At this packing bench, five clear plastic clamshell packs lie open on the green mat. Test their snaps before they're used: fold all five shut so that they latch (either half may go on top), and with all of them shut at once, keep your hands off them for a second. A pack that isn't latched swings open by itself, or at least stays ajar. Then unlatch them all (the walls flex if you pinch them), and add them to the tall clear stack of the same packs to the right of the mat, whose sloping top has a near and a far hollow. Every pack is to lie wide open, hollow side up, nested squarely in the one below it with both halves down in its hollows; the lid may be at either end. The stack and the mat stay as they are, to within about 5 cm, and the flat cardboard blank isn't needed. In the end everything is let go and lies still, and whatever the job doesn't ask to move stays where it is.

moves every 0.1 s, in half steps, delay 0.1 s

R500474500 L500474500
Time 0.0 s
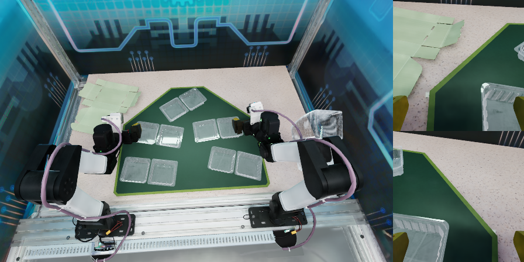C559 R561685382479542588596493526093 L433689374507540591599490496093

R500448500 L500448500
R500440500498500500500 L512438501502508502500
R498434504496500502500 L524430507504516504500
R493466490468502502460 L580458501497552512460
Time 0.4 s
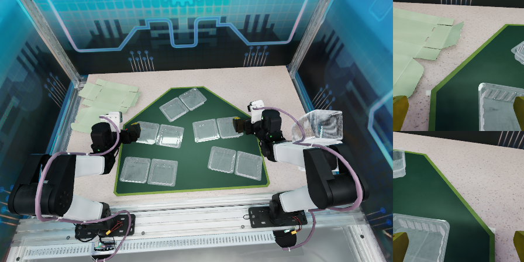C559 R561680381479543588596493527093 L433685372508541591599490496093

R492498469438504502460 L635482488489588521460
R487516447406506504460 L672490480486610525460
R487532423381508505476 L680490475488618527471
R488550407374508504486 L672498468486618527481
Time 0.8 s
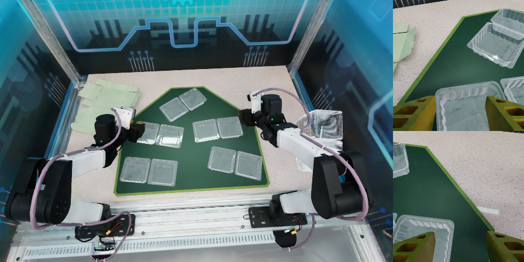C559 R559674382480563575597500526039 L451682372536547581592497461037

R489572391370508504500 L667514460482618527495
R491572389394506504500 L655518453482612527500
R494548403424504503500 L645516449482606525500
R496522430454502503500 L636514446483604523500
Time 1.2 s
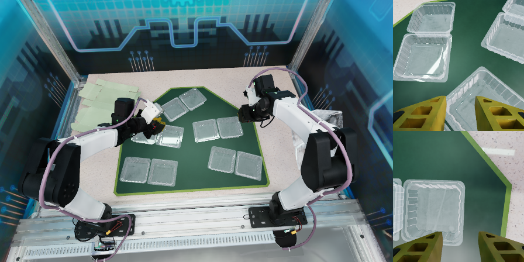C559 R558681375481591536597512519031 L476682371565559549558505418025

R495504458472502504500 L630514444481602523500
R493498476484502503500 L606516442481588519500
R493498484488502503500 L582516439481576517500
R493498486490502503500 L542514442481550511500
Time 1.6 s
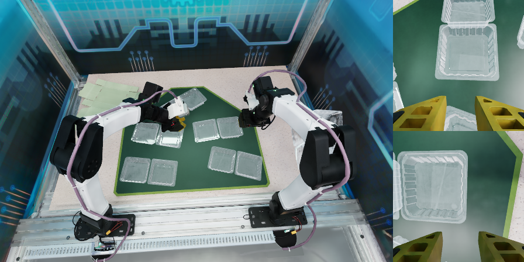C559 R558683369481595525597515517031 L497683369571569514514506401025

R493498488490502503500 L515508455484530505500
R494498492492502504500 L500504460486518501500
R494498494 L502498472488512497500
R496500496 L505494480490510495500
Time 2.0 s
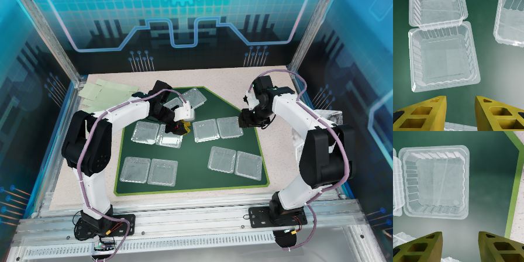C559 R558682368480595522597517516031 L500685365568573501500502400025

L507492484492508496500
L507494488494506496500
L504498492494504498500
L500502496
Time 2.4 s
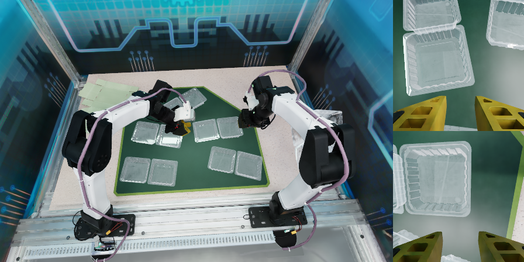C559 R557683368480596521597517515031 L501684363570572498497500400025

hold
hold
hold
hold
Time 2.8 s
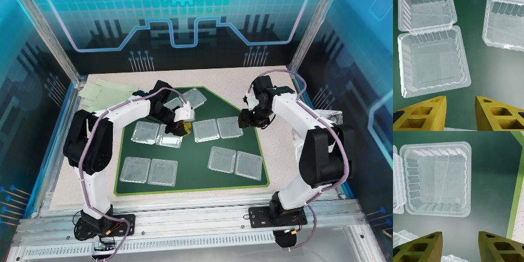C559 R557682368480596521597517515031 L501684362570571496496498400025

hold
R496498500498512500500
R492498498496526500500
R486496493492552502500
R487496491488572499500
R487498489488592499500
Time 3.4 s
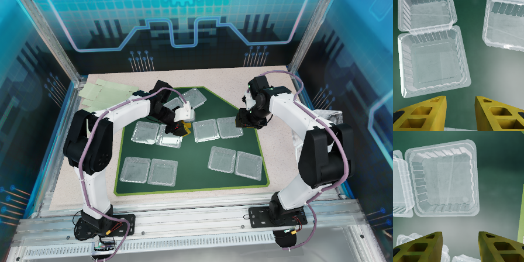C559 R554682367480596521598520503031 L501684362570571496496498400025

R491498489490606499500
R495506488494616502500
R497508488498624502500
R499514488502626502500
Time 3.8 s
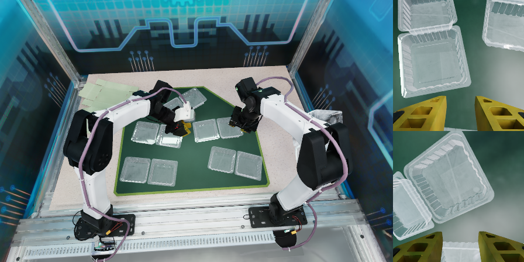C559 R548682365487597522588522458031 L501684362570571496496498400025

R501522486506626502500
R505530486510620505500
R509534489516616507500
R512530497518598505500
